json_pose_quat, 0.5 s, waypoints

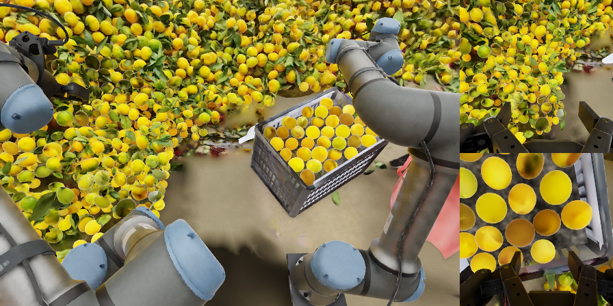R 661 -560 346, -1 0 -100, 96 28 -1, 64. L 378 377 601, 47 -2 -88, 0 -100 2, 87. Camera -154 -26 1125, 57 -3 -82, -2 -100 2
{"right": {"position": [0.661, -0.560, 0.346], "rotation": [0.002, -0.600, -0.800, 0.003], "gripper": 0.064}, "left": {"position": [0.378, 0.377, 0.601], "rotation": [0.011, 0.970, 0.002, 0.242], "gripper": 0.087}}

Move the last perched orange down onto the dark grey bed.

{"right": {"position": [0.602, -0.358, 0.356], "rotation": [0.001, -0.600, -0.800, 0.003], "gripper": 0.065}, "left": {"gripper": 0.088}}
